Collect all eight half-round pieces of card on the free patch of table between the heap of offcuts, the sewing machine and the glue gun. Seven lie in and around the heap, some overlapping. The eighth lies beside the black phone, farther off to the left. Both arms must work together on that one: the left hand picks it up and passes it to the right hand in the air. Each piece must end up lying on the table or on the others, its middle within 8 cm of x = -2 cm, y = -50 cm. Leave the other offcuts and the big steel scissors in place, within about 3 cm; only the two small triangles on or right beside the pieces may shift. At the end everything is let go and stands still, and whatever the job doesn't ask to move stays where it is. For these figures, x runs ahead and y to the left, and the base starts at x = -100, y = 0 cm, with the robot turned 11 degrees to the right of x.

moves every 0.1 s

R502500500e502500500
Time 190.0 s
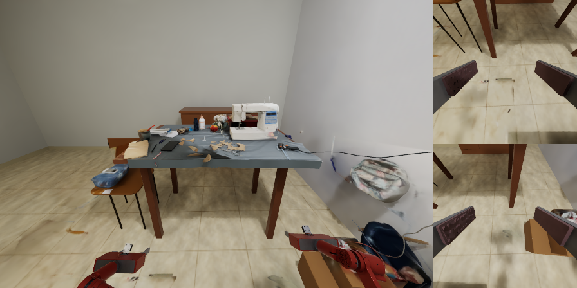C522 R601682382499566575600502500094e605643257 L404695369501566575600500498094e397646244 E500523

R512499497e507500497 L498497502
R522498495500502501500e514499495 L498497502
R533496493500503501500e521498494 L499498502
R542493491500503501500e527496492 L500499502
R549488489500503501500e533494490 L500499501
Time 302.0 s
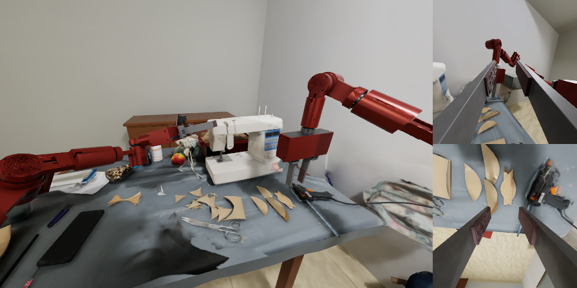C523 R567578353500600500595500532043e609523308 L498528359593471475470486406031e393545320 E500523

R502492496
hold
hold
hold
hold
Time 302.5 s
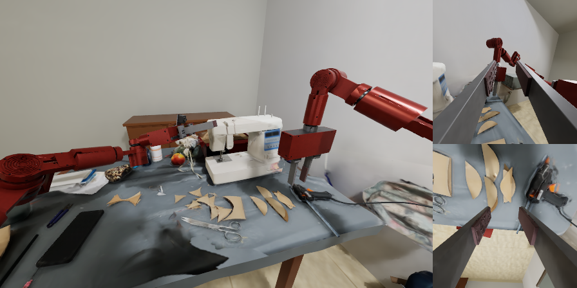C523 R567577353500600500595500532043e609522307 L498528359593471475470486406031e393545320 E500523

hold
hold
hold
hold
hold
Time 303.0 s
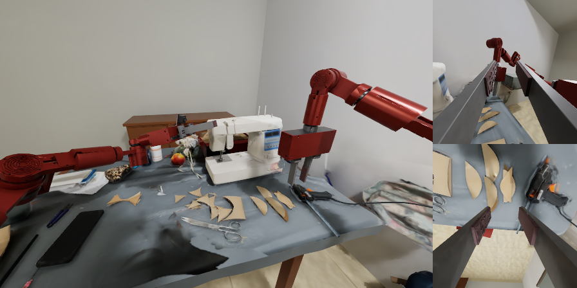C523 R567577353500600500595500532043e609522307 L498528359593471475470486406031e393545320 E500523

hold
hold
hold
hold
hold
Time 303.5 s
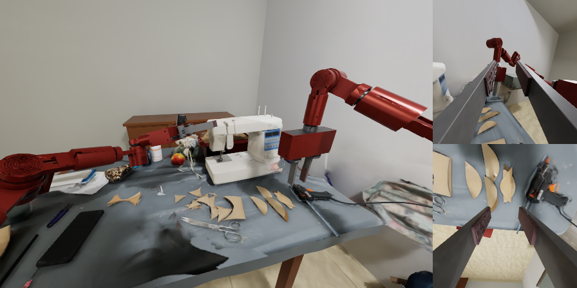C523 R567577353500600500595500532043e609522307 L498528359593471475470486406031e393545320 E500523

done
